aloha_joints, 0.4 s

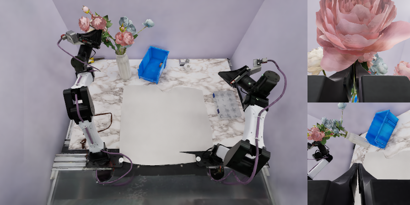R joints -27 66 57 2 -59 50, 340 -300 351, 85 52 -7, 24 -51 -83, 0. L joints 11 118 89 79 31 -46, 551 301 437, 64 -40 65, -65 -74 19, 0. Camera -165 45 970, 49 -2 -87, -2 -100 1
[0.196, 2.054, 1.557, 1.377, 0.534, -0.810, 0.00, -0.478, 1.153, 1.000, 0.030, -1.025, 0.866, 0.00]

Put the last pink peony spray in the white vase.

[0.162, 2.107, 1.520, 1.393, 0.553, -0.733, 0.00, -0.478, 1.153, 1.000, 0.030, -1.025, 0.866, 0.00]
